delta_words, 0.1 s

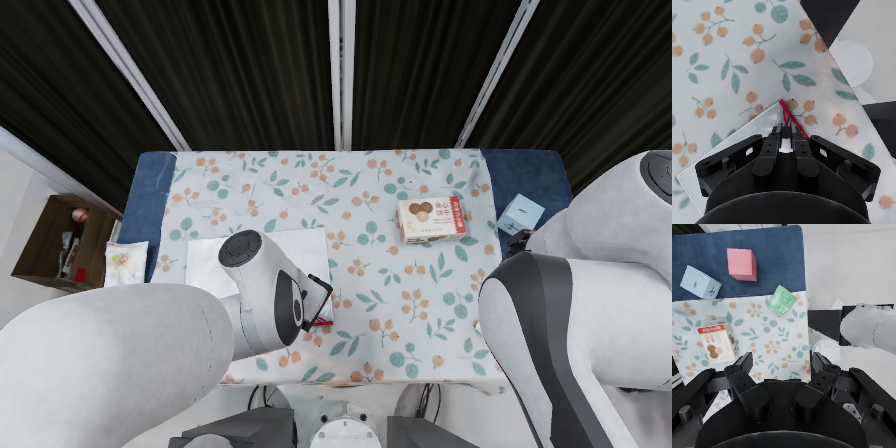R 248 563 116, 0 100 -4, -10 -4 -99, 85. L -82 821 135, 23 97 -13, -51 0 -86, 11. Camera 864, -3 92 39, 100 3 0

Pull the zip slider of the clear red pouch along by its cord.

L left 1 up 8 near 6 tipaway 0 close 11
